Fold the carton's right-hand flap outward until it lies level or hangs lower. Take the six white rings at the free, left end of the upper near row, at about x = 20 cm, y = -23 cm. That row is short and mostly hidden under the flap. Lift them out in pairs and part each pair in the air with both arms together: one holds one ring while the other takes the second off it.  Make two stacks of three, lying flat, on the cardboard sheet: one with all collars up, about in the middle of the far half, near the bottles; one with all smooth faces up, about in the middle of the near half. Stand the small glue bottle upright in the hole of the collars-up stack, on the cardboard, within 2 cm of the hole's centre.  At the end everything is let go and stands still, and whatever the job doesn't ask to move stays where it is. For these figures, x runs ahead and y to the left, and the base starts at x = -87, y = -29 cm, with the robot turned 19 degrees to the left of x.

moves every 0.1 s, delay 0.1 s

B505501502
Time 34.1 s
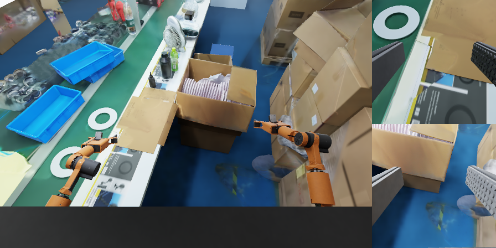C554 R605688393499567575600498503071e613647256 L403702375496566575600503503073e403650235 E500554

R498498501 L501498503 B510501501
R498498501 L501498503 B515501500
L500499502 B518501500
B519502500
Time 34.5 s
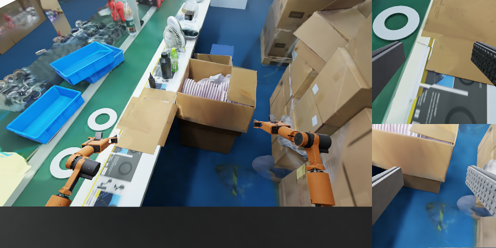C554 R598691393501567575600498500071e602650255 L395705379497566575600503501073e392653240 E500554

B520502500
B520502500
B520502500
B520502500
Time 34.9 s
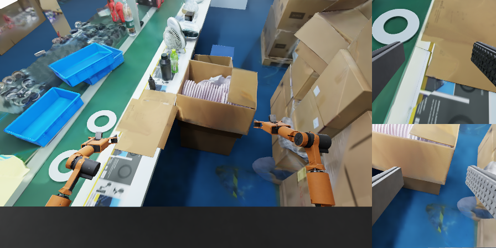C554 R599689393501567575600498500071e603648255 L397703379497566575600503500073e393651240 E500554

B520502500
B520502499
B520502499
B520502500
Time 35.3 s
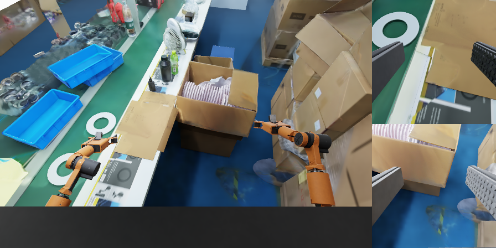C554 R601690393501567575600498500071e605649255 L398703380497566575600503500073e395651240 E500554

B520502500
B519502500
B519502500
B519502500
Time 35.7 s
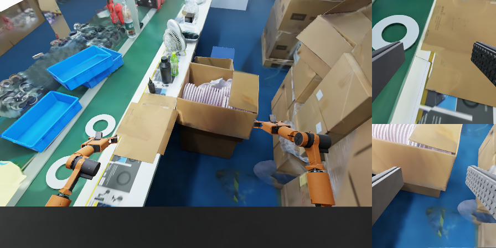C554 R601689394502567575600498500071e604647256 L398702381498566575600503500073e394650241 E500554

B520502500
B520502500
B520503500
B520503500
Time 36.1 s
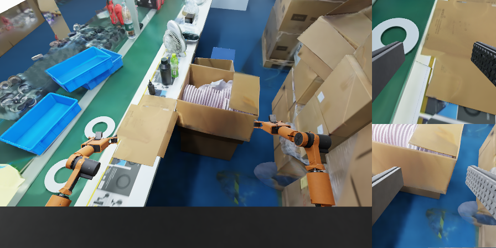C554 R598687392501567575600498501071e602646254 L395701377497566575600503501073e393649238 E500554

B520503500
B520502500
B520502500
B520502500
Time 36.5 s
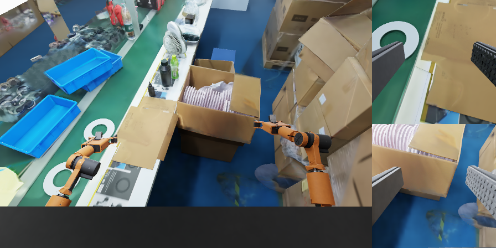C554 R600687392501567575600498500071e604645254 L397700379497566575600503500073e394648239 E500554

B520502500
B520502499
B520502500
B520502500
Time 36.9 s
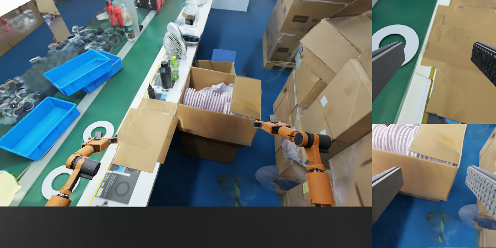C554 R602693390501567575600498501071e607651252 L400706376497566575600503501073e397654236 E500554

B520502500
B520502500
B520502500
B519502500
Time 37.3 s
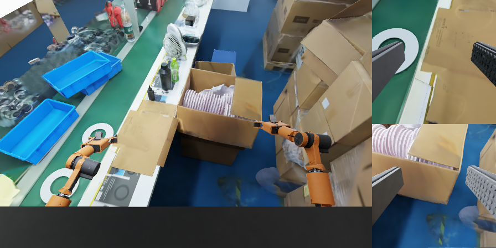C554 R600687394501567575600498501071e604645257 L397700380497566575600503501073e394648240 E500554

B519502500
B519502499
B520502500
B520502500
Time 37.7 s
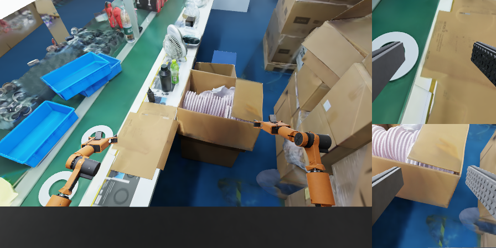C554 R603689393501567575600498501071e608647255 L400702378497566575600503501073e398650238 E500554

B520502500
B520502500
B520502500
B520502500
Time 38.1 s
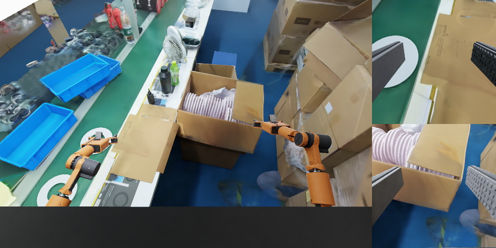C554 R599689393501567575600498501071e604647255 L397702379497566575600503501073e394650239 E500554

B520502499
B520502500
B520502500
B520502500
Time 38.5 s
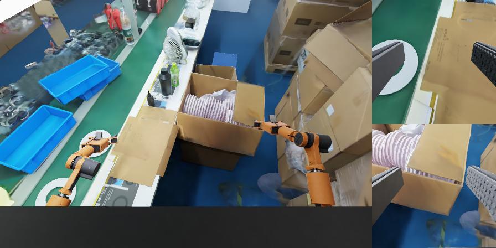C554 R603689393501567575600498501071e608647256 L400702379497566575600503501073e398650239 E500554

B520502500
B520502500
B519503500
B519503500
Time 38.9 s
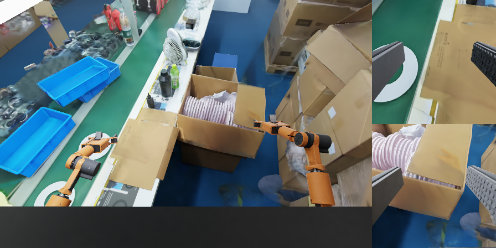C554 R600689396500567575600498501071e606648258 L398702380497566575600503502073e396650240 E500554

B519502499
B520502500
B520502500
B520502500
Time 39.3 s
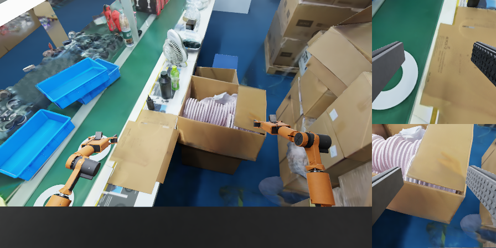C554 R602689392501567575600498501071e607648254 L399702377497566575600503501073e397650238 E500554

B520502500
B520502500
B520502500
B520502500
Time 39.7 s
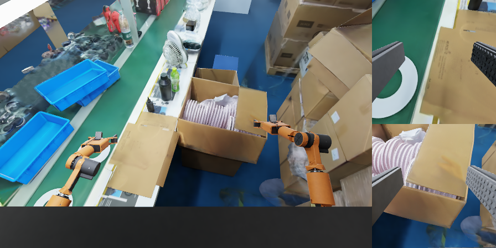C554 R602688395501567575600498501071e606647257 L399701381497566575600503501073e397649241 E500554

B520502499
B520502500
B520502500
B520502500
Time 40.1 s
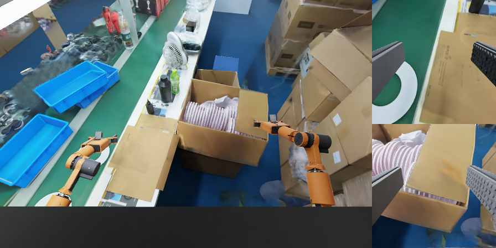C555 R603692388501567575600498500071e607651250 L400706374497566575600503500073e397654235 E500554

B520502500
B519502499
B519502499
B519502500
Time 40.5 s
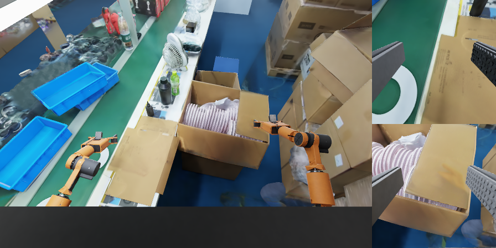C554 R601687395500567575600498502071e608646257 L399701377496566575600503503073e398649238 E500554

B520502500
B520503500
B520503500
B520503500
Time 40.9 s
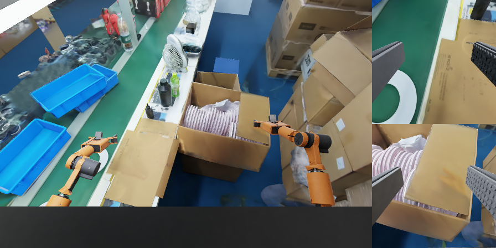C554 R599689392501567575600498501071e604647254 L396702377497566575600503501073e394650238 E500554

B520502499
B520502500
B520502500
B520502500
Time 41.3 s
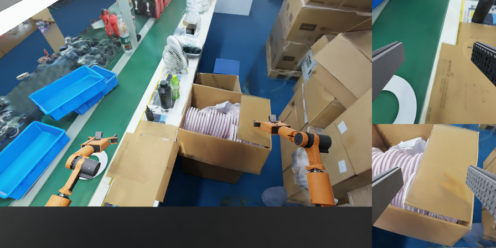C554 R602688392501567575600498500071e606647254 L399701379497566575600503501073e396649239 E500554

B520502500
B520502500
B520502500
B520502500
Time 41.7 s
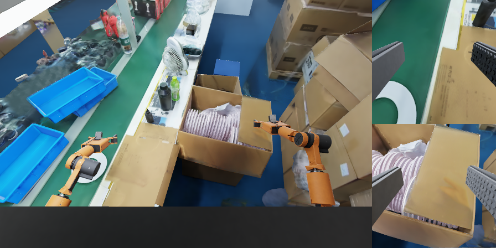C554 R599689393501567575600498501071e604648255 L397703378497566575600503501073e394651239 E500554

B520502499
B519502499
B519502500
B519502500
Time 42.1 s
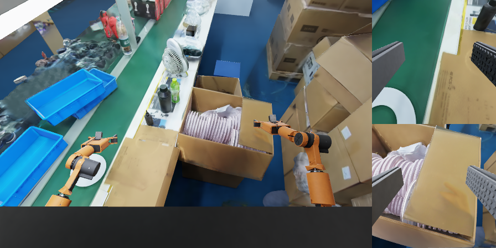C554 R599692390501567575600498501071e604651252 L396706375497566575600503501073e394654235 E500554

B520502500
B520502500
B520502500
B520502500
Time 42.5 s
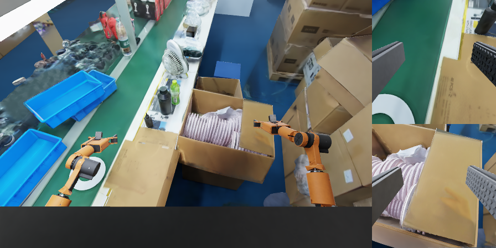C554 R596688393501567575600498501071e601647255 L393702378497566575600503501073e392650238 E500554

B520502500
B520502499
B520502499
B520502500
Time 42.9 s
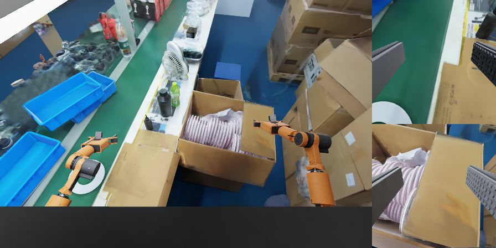C554 R601688397501567575600498501071e606647259 L398702382497566575600503501073e396650242 E500554

B520502500
B520502500
B520502500
B520503500
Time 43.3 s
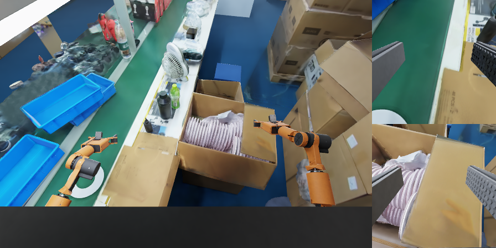C554 R604688393501567575600498501071e609647255 L402702378497566575600503501073e399650239 E500554

B520503500
B519502500
B519502500
B519502500
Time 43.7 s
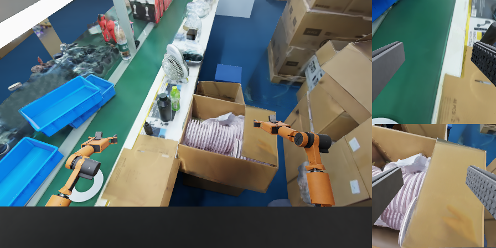C554 R602688391501567575600498501071e607647253 L399701376497566575600503501073e397649236 E500554

B520502499
B515502499
B510502500
B506501500
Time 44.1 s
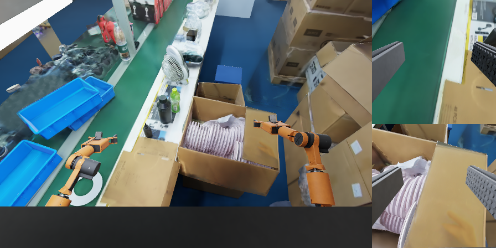C554 R599688395500567575600498501071e605647257 L396702379497566575600503502073e395650239 E500554

hold
hold
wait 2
R500507500e500507500 L500507500e500507500
R500514500e500514500 L500513500e500514500
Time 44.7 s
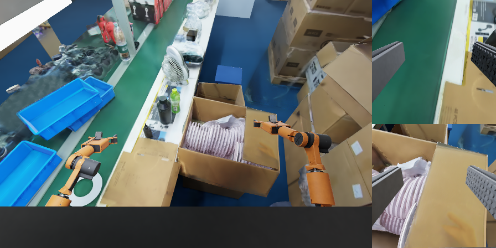C554 R600689393502567575600498500071e604648255 L397703380498566575600503500073e394651240 E500554

R500518500e500518500 L500518500e500518500
R500518500e500518500 L500518500e500518500
R500518500e500518500 L500518500e500518500
R500518500e500518500 L500518500e500518500
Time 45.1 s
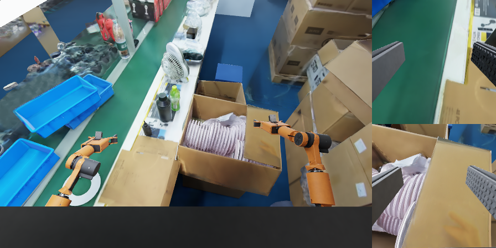C554 R601690392501567575600498501071e606649254 L399703377497566575600503501073e396651238 E500554

R500517501e500518501 L500518500e500518500
R501512500e500512500 L500512499e500512500
R500506500e500506500 L500506500e500506500
R500503500e500503500 L500503500e500503500
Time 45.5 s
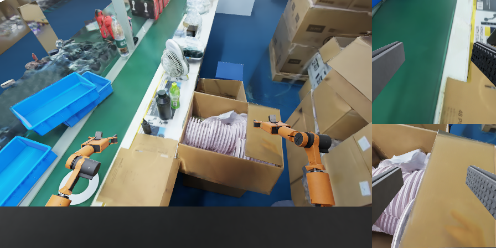C554 R600687396501567575600498501071e605646258 L398701381497566575600503501073e395649242 E500554

R500503500e500504500 L500503500e500504500
R500503500e500505500 L500503500e500505500
R500503500e501506501 L500503500e500506500
R500503500e501505500 L500503500e500505500
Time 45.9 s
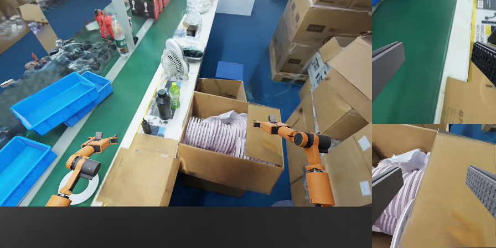C554 R600688396501567575600498501071e605646258 L398702381497566575600503501073e395649242 E500554

R500502500e500504500 L500502500e500504500
R500503500e500505500 L500503500e500505500
R500503500e500506500 L500503500e499506500
R500504500e500504500 L500504500e500504500
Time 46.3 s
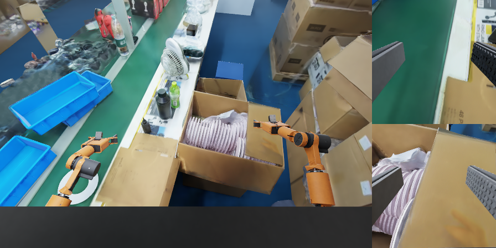C553 R602686397500567575600497502071e608645259 L400700381496566575600503502073e398647241 E500554

R499503500e500503500 L500503500e500503500
R499503500e500504500 L500503500e500504500
R500503500e500505500 L500503500e500505500
R500503500e501506500 L500503500e500506500
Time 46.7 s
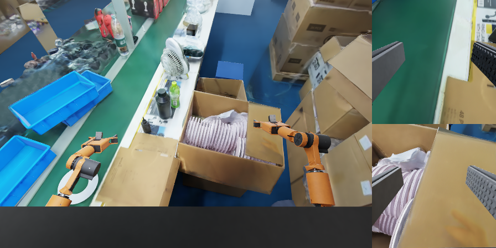C553 R602687397500567575600497502071e608645259 L400700381497566575600503502073e398648241 E500554

R500502500e500504500 L500502500e500504500
Re500502500 Le499502500
Re500502500 Le500502500
Re500502500 Le500502500
Re500502500 Le500502500
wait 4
R495504495501504500460
